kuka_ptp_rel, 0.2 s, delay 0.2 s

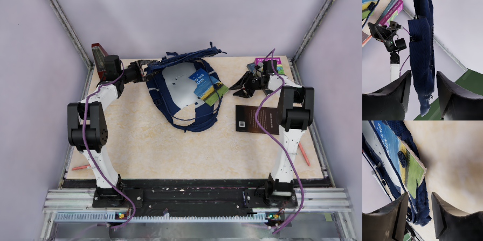R joints -5 132 96 -22 -43 37, 511 -215 50, 42 65 -63, -30 -56 -77, 36. L joints 0 111 77 10 49 -113, 509 156 235, 60 -76 -27, 65 26 72, 40. Camera -151 17 956, 48 3 -88, 0 -100 -3

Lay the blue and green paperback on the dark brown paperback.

R: PTP_REL {A1 -0.15, A2 0.03, A3 -0.12, A4 0.23, A5 -0.14, A6 0.06}
R: GRIP(37.6)
L: GRIP(14.9)
